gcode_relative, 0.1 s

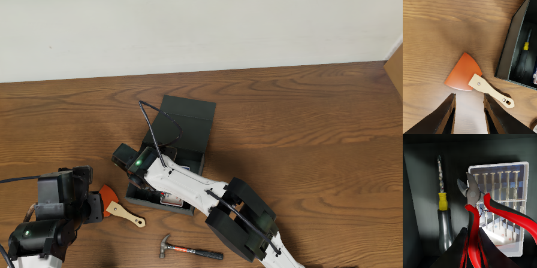R 306 85 58, 21 -5 -98, -28 -96 -1, 12. L 237 257 155, 49 2 -87, 4 -100 0, 28. Camera 42 -17 870, 46 -3 -89, -7 -100 0

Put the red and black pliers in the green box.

T1 G91 G1 X-0.2 Y0.6 Z0.1 A0.2 B-0.2 C0.0 S0.0
T2 G91 G1 X0.0 Y0.0 Z0.0 A0.0 B0.0 C0.0 S27.3
